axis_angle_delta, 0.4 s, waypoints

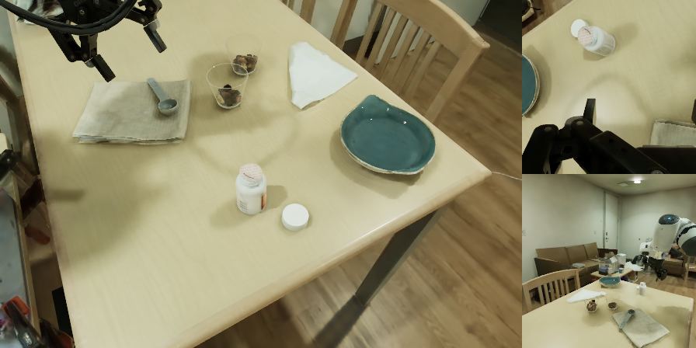R 413 41 213, 26 -49 -83, -84 32 -45, 88. Camera 351 -418 506, 32 53 -78, 87 -50 1

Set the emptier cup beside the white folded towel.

position: 5.0 7.3 -4.3; rotation: -0.56 0.21 0.80 30.2
